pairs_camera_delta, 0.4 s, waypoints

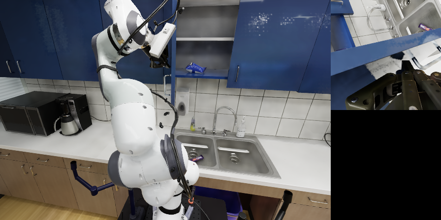R 8 -209 757, 50 38 78, -46 88 -14, 0. Camera 1069, 0 -92 -40

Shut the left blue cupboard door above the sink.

position x=+63 y=+1 z=+13 rotation rx=+0.3 ry=-1.8 rz=-2.6
